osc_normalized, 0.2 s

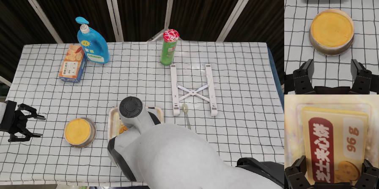R 403 45 20, 5 0 -100, -99 -10 -5, 71. L 335 410 154, 5 -50 -87, -100 -10 0, 55. Camera 227 -13 839, 38 5 -92, 10 -100 -2

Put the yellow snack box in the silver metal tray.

[-0.002, -0.003, 0.004, 0.000, 0.000, 0.000, 0.14, 0.000, 0.000, 0.000, 0.000, 0.000, 0.000, -0.29]
